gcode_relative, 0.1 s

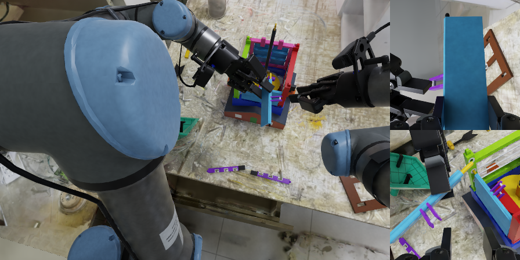R 456 -94 313, 23 68 -70, 84 -50 -21, 30. L 467 -15 293, -35 -85 -38, 7 38 -92, 39. Camera 91 7 885, 36 21 -91, 23 -96 -13

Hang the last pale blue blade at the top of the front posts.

T1 G91 G1 X2.0 Y-0.3 Z-3.4 A0.2 B1.4 C-1.5 S29.3
T2 G91 G1 X0.3 Y1.1 Z-1.7 A1.6 B0.5 C1.5 S0.0
